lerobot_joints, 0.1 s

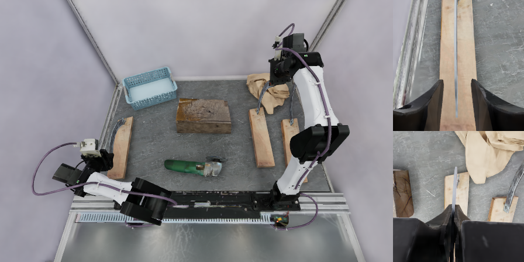R joints 2 109 120 -62 3 1, 460 -293 272, 63 -1 -77, 1 -100 2, 3. L joints 73 45 25 -32 59 48, 181 436 129, 92 5 -40, 5 -100 0, 35. Camera -113 13 855, 49 3 -87, 1 -100 -3
{"right_j1.pos": 1.7, "right_j2.pos": 108.9, "right_j3.pos": 120.5, "right_j4.pos": -62.3, "right_j5.pos": 2.6, "right_j6.pos": 0.7, "right_grip.pos": 3, "left_j1.pos": 73.3, "left_j2.pos": 45.1, "left_j3.pos": 25.4, "left_j4.pos": -32.4, "left_j5.pos": 59.3, "left_j6.pos": 48.3, "left_grip.pos": 40}

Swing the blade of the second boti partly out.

{"right_j1.pos": 1.6, "right_j2.pos": 110.6, "right_j3.pos": 121.8, "right_j4.pos": -64.3, "right_j5.pos": 1.6, "right_j6.pos": 1.2, "right_grip.pos": 49, "left_j1.pos": 73.3, "left_j2.pos": 45.1, "left_j3.pos": 25.4, "left_j4.pos": -32.4, "left_j5.pos": 59.3, "left_j6.pos": 48.3, "left_grip.pos": 40}
